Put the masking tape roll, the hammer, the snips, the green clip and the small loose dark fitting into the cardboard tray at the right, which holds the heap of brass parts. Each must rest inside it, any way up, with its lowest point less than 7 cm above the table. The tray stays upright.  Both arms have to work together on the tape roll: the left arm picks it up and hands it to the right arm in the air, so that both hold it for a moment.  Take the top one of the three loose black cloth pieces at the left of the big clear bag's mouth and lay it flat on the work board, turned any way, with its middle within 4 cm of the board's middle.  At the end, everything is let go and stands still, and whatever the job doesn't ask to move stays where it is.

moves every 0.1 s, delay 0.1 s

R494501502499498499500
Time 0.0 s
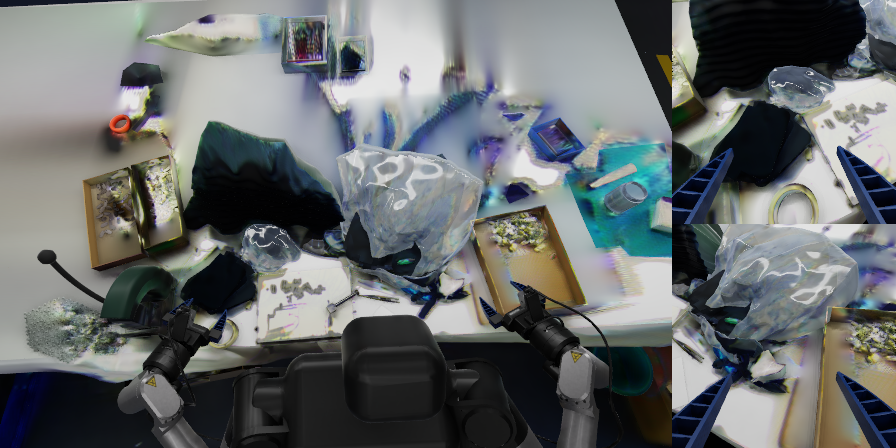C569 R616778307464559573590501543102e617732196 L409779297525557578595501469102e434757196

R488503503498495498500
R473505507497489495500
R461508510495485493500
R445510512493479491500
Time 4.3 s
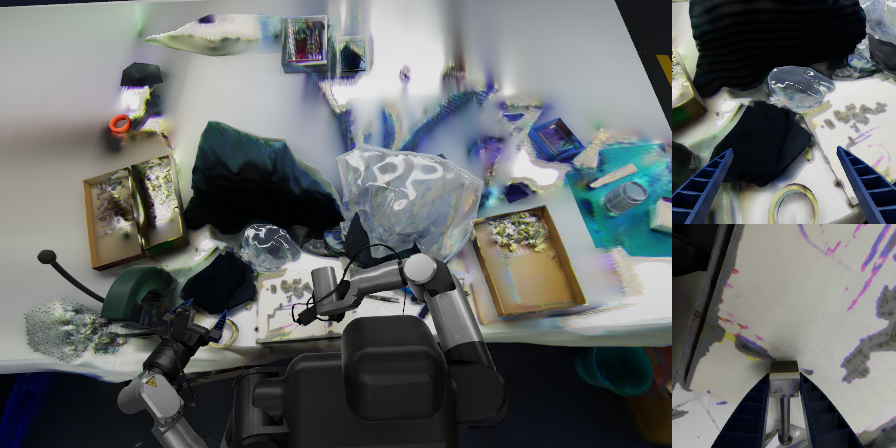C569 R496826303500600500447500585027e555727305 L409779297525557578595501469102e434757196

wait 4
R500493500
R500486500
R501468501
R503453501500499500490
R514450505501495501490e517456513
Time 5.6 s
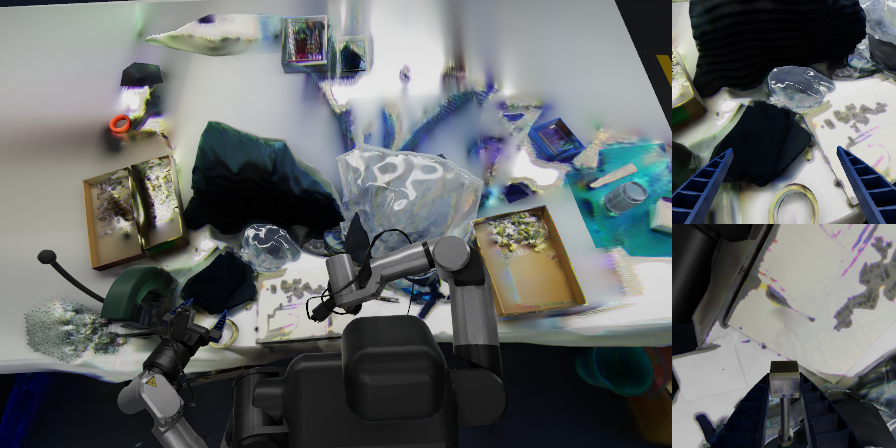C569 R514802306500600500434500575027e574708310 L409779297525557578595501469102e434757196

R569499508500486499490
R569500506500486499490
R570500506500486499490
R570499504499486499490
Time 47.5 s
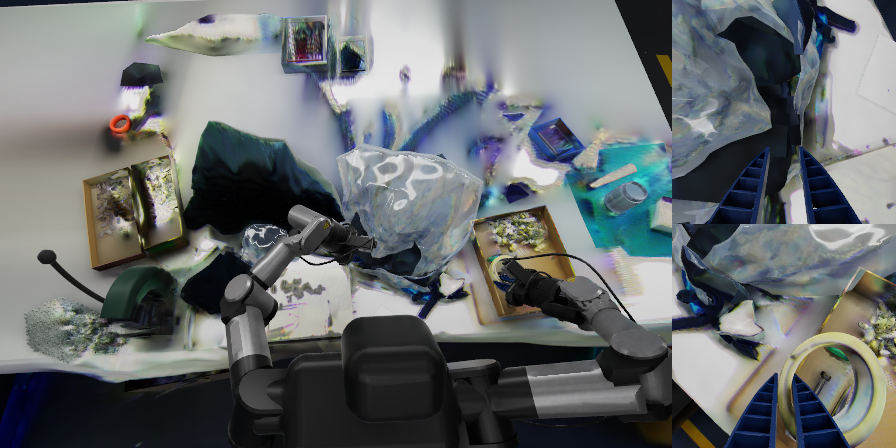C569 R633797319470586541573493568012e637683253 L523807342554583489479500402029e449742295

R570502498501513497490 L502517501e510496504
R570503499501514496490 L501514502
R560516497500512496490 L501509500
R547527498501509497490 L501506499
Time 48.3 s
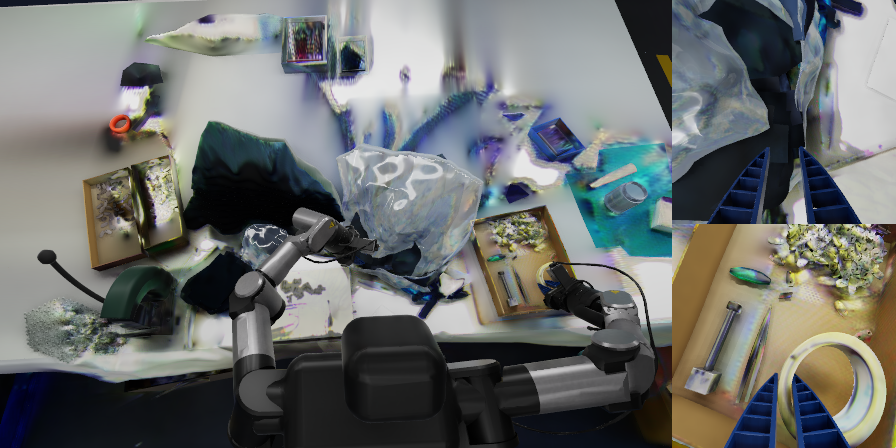C569 R668817319485587547586487550012e640706255 L524813342553584488478499402029e454742296

R502520501
R500517499
R500509500500500500516 Le499495502
R500503499500500500516 Le499495502
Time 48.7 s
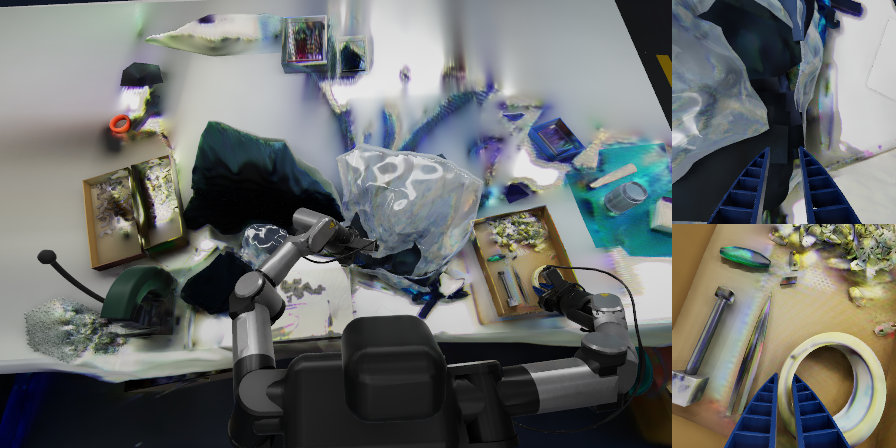C569 R668823320486586548586487549014e640714255 L524814342554583487478499402029e453741296

R500501499500500499513 L498500502
hold
hold
hold
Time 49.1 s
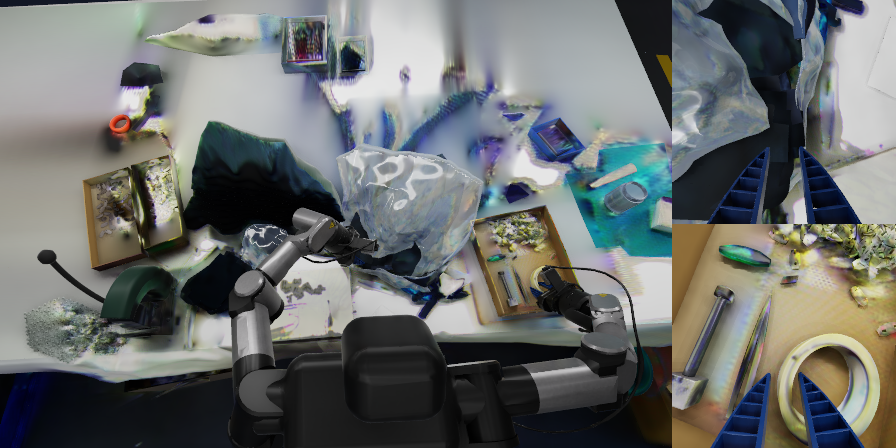C569 R668823320486587548586486549027e640715255 L524814342553584488478499402029e453741297

hold
hold
hold
hold
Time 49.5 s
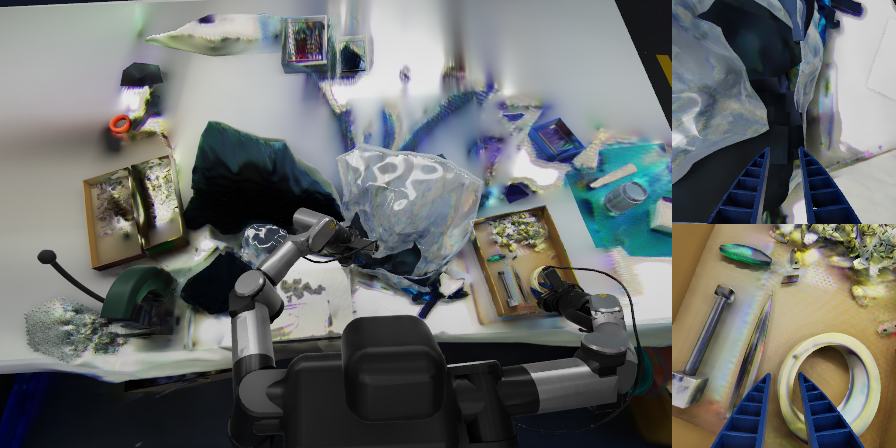C569 R668823319486587548586486549027e640713254 L524814342553584487478499402029e454741297

hold
R501494498 L500506501
R501488497 L501512501501500501500
R502474493 L503517499
R502463490 L502519498500500501500
R495451488 L501516498
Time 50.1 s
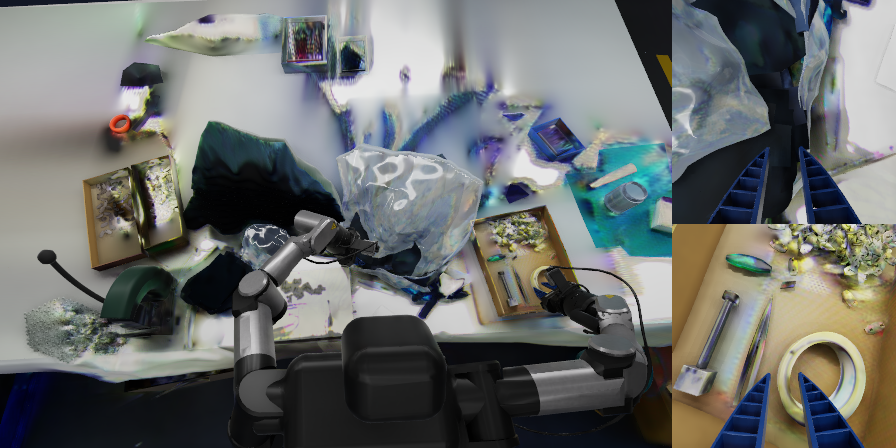C569 R669813317487586549586486548027e640703253 L524819343552585489478500402029e456742296

R484446487 L501512498
R475455488 L501506499500500500471
R472466489 L501503499500500500471
R477480491 L501501498499500500485
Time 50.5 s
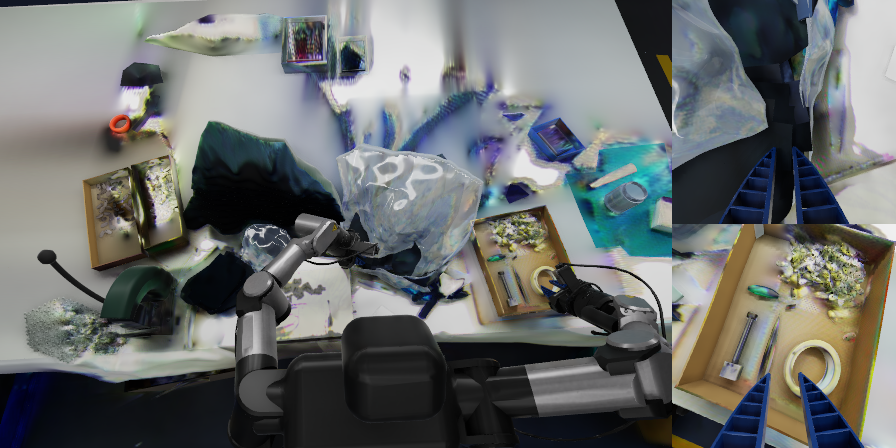C569 R660794314487586549586486548027e637682254 L524822343552585489479500402009e458743296

R486487495 L501501498499500500492
R493494498 L501501498500500500492
R497498500 L501500499500500500492
hold
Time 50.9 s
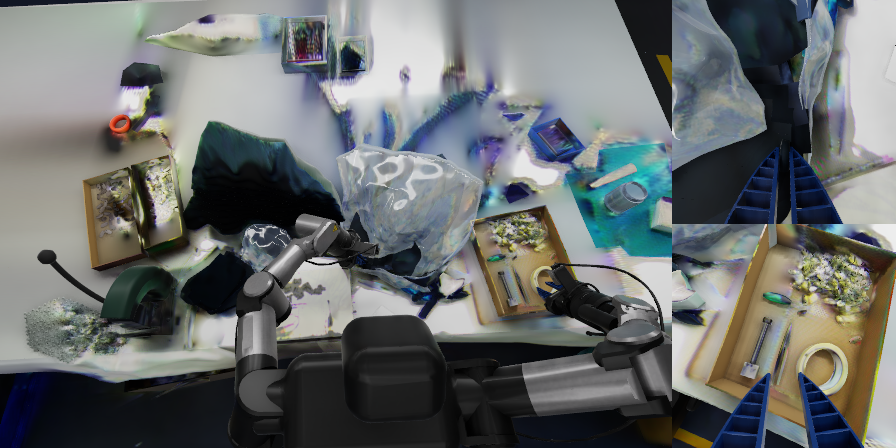C569 R657791313487587548586486549027e634675255 L525822343552585489479500402009e458743296

hold
hold
hold
L500494498
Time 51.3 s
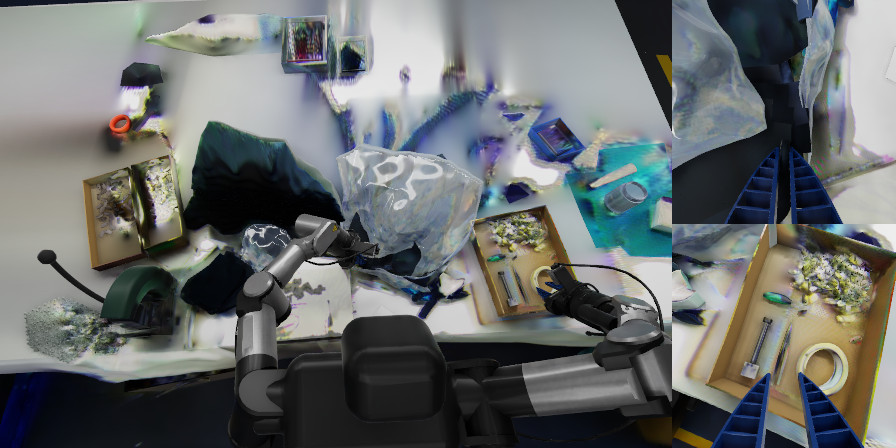C569 R657791313486587548586486549027e634675255 L524822343552585489479500402009e457743296

L500488497
L498473495
L497462492
L492454485501505500492
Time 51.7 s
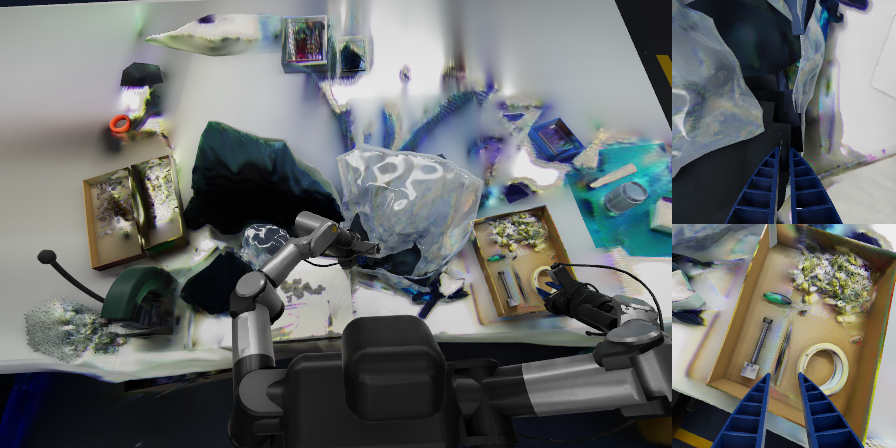C569 R657791313486587548586486549027e634675255 L524813340552585488479499402009e450740296

L487451479501509500492
L477461471501514500492
L469473465501519499492
L462488461500522500492
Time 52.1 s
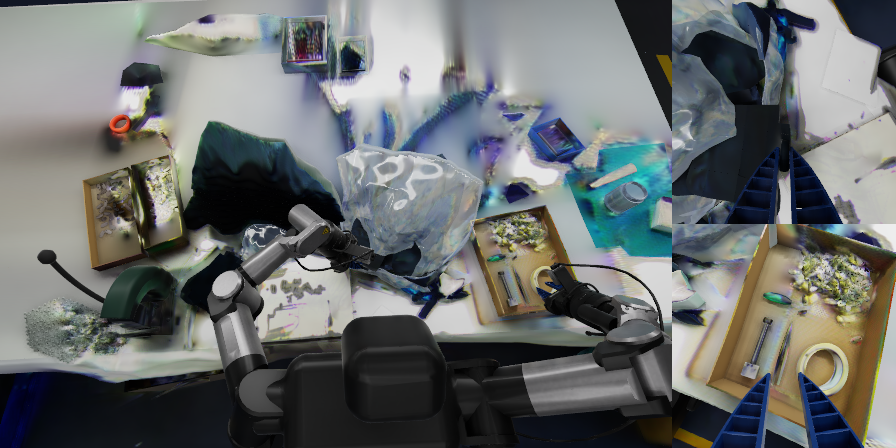C569 R657791313486587548586486549027e634675255 L516797328548585479459500409009e438735295

L459496462500523500492e470484492
L456503465499523500492e472484492
L451508469500523501492
L450513472499523501492
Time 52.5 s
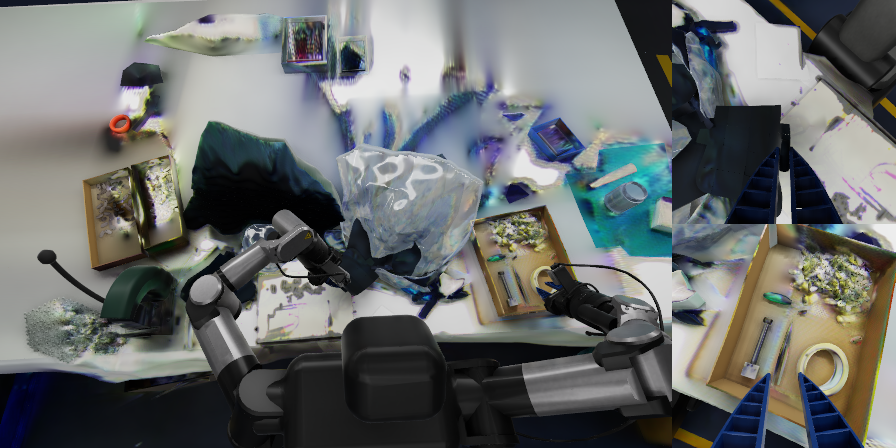C569 R657791313486587548586486549027e634675255 L498797313538585464430501428009e428731291

L450517476499522500492
L450522482499520500492e486493493
L449525485499518501492e488492494
L450529489500514501492
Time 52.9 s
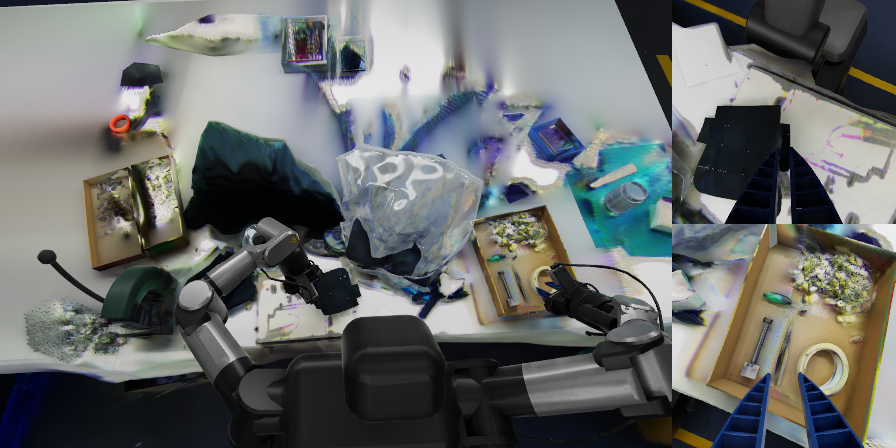C569 R657791313486587548586486549027e634675255 L478806305525584453411501454009e422730287

L453532489500510501492
L457534488499505501492
L461534489
L470529492e495499496
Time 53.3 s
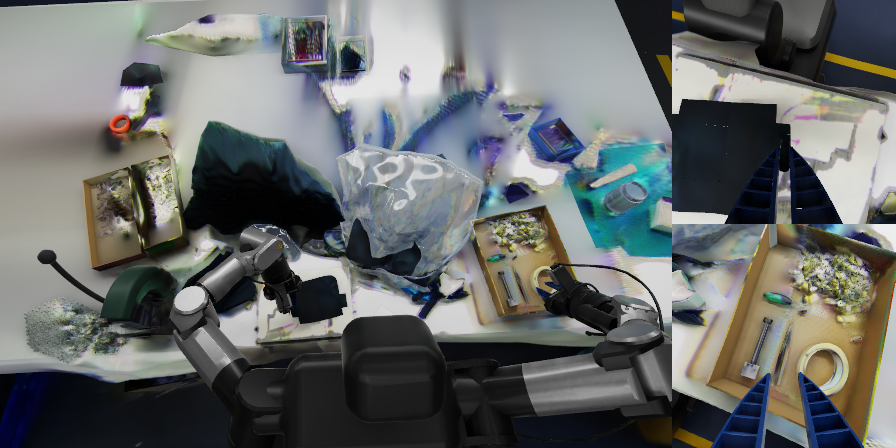C569 R657791313486587548586486549027e634675255 L460819300520585450407501464009e418731284

L477523494e498496500
L484515498
L489511498
L495506499
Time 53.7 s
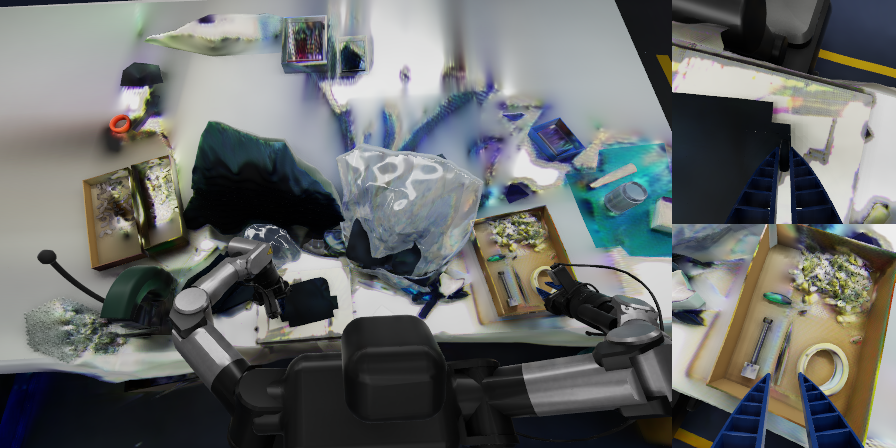C569 R657791313486587548586486549027e634675255 L453826299520585450407500463009e417732283

L499503499
hold
Le501496503
Le501496503
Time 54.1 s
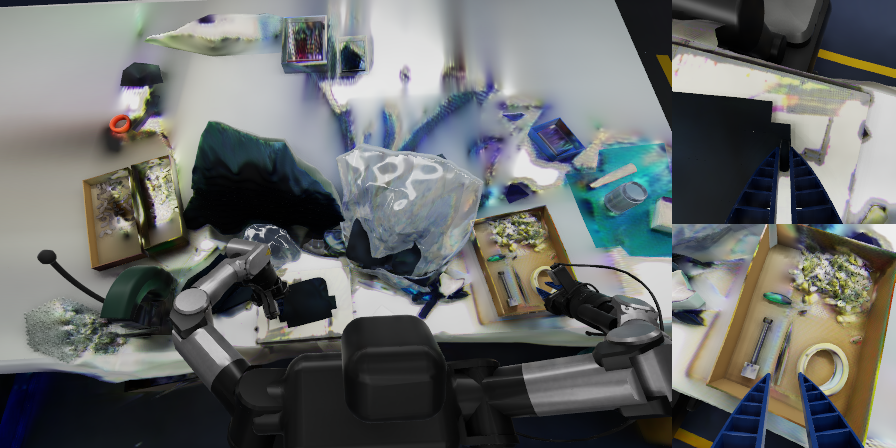C569 R657791313486587548586486549027e634675255 L453827298520584450407500463009e417732283

hold
hold
hold
hold
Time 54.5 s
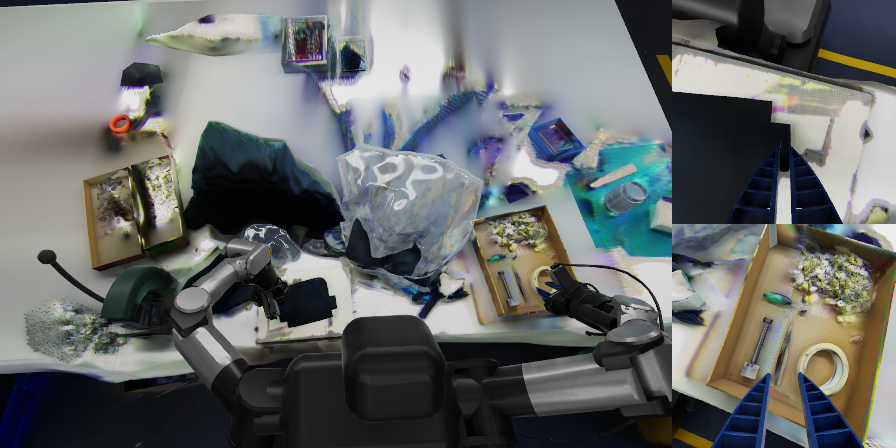C569 R657791313486587548586486549027e634675255 L453827298520584450407500463009e417731283

hold
hold
L500500500500501500520
L500500500500501500520
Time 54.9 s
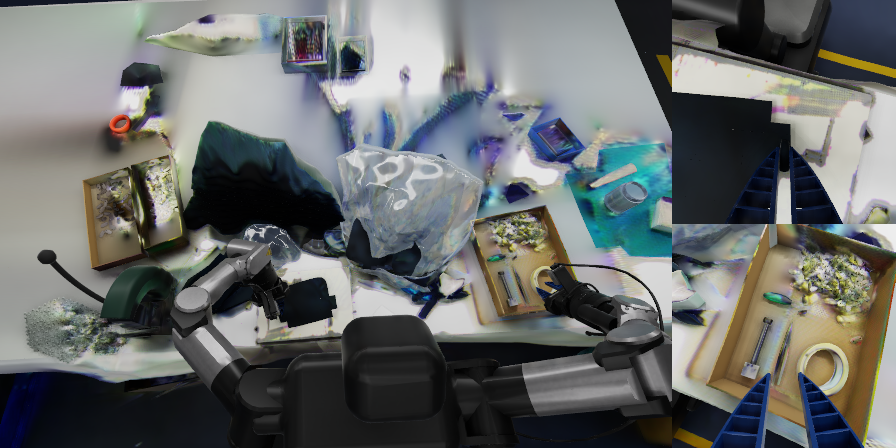C569 R657791313486587548586486549027e634675255 L453827298520584450407500463012e417731283

L500500500500500500515
hold
hold
hold
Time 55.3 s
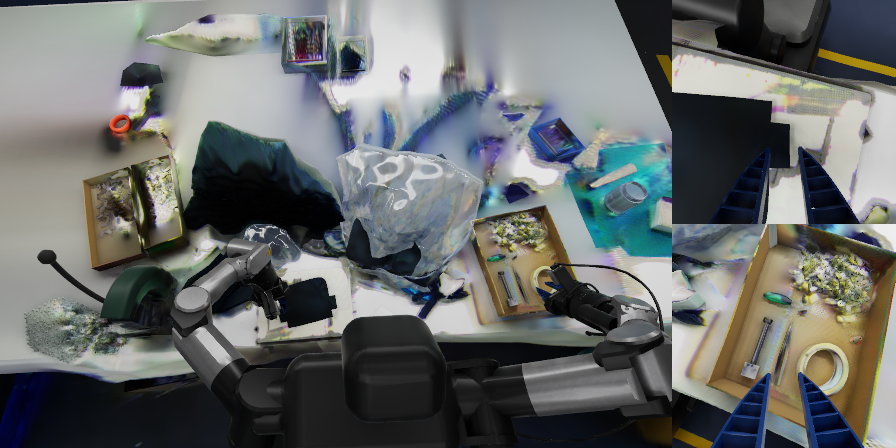C569 R657791313486587548586486549027e634675255 L453827298520585450407500463027e417730283

hold
L500494500
L500487500
L495471499
L491459498
L483458496e481464491
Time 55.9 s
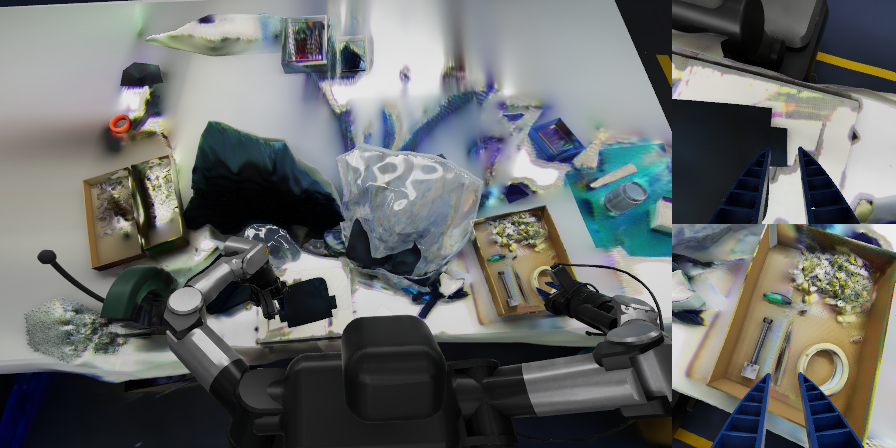C569 R657791313486587548586486549027e634675255 L451817297520584450407500463027e413724281

L477461494e482463488
L479473494
L486483496
L495492497
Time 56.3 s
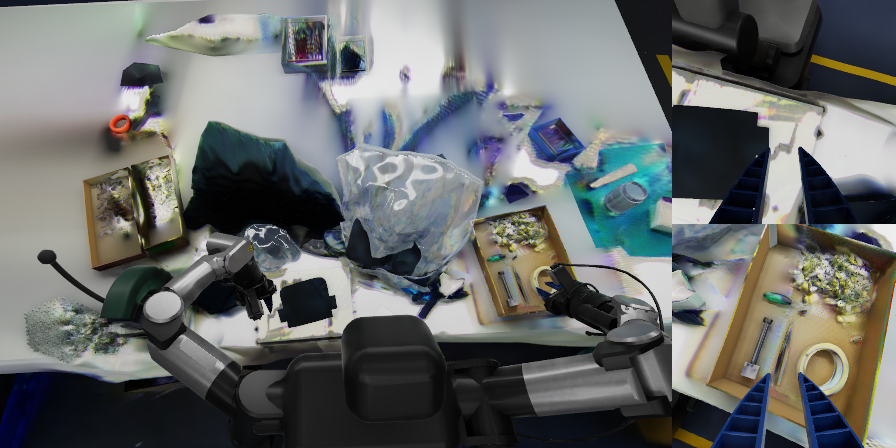C569 R657791313486587548586486549027e634675255 L444805295520584450407500463027e408715278

L498497500
hold
hold
hold
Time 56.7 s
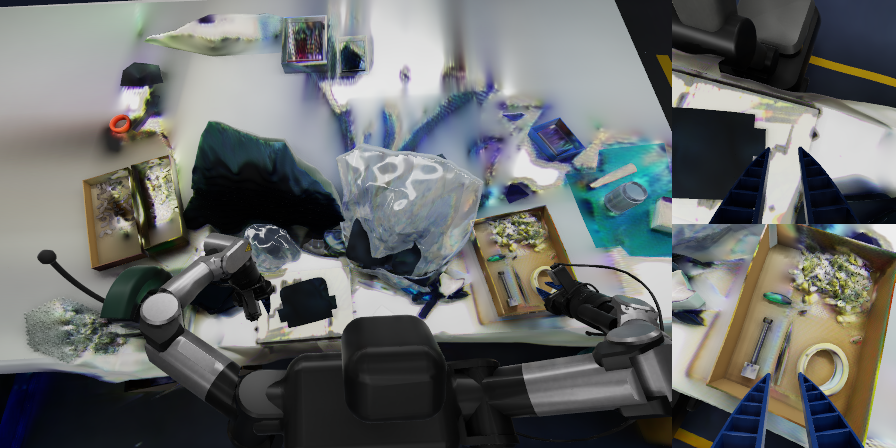C569 R657791313486587548586486549027e634675255 L444805294520584450407500463027e407714277

hold
hold
hold
hold
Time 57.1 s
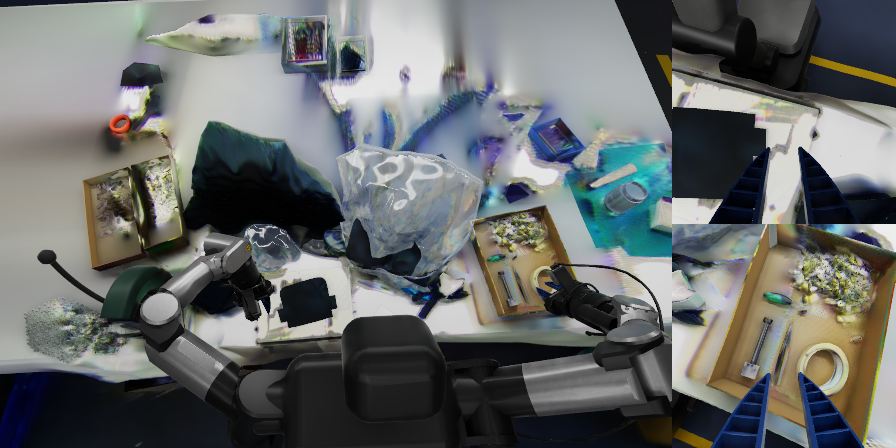C569 R657791313486587548586486549027e634675255 L444804295520584450407500463027e407714277

hold
hold
hold
hold
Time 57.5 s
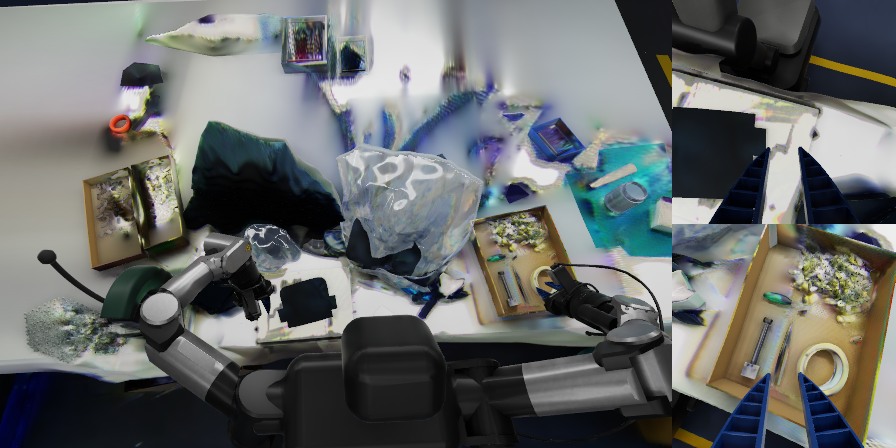C569 R657791313486587548586486549027e634675255 L444804295520584450407500463027e407714277

hold
hold
hold
hold
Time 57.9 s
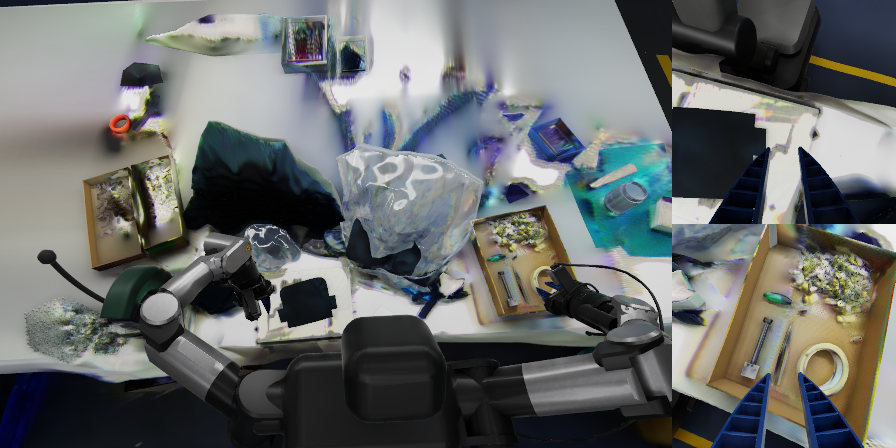C569 R657791313486587548586486549027e634675255 L444804295520584450407500463027e407714277

done
